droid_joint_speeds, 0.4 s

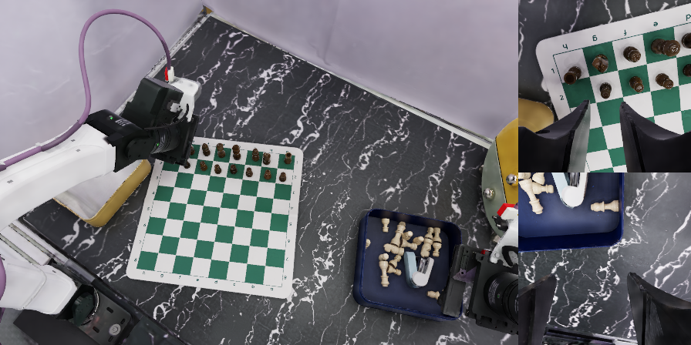R joints 7 100 88 -61 -4 -9, 355 -253 157, 31 10 -95, 31 -95 0, 69. L joints 1 89 56 -24 -7 -10, 351 327 79, 54 13 -83, 23 -97 -1, 29. Camera 143 -8 768, 33 22 -92, 54 -84 -1

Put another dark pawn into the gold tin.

[0.00, 0.00, 0.00, 0.00, 0.00, 0.00, 0.25, 0.00, 0.14, -0.22, 0.35, 0.00, 0.00, 0.69]
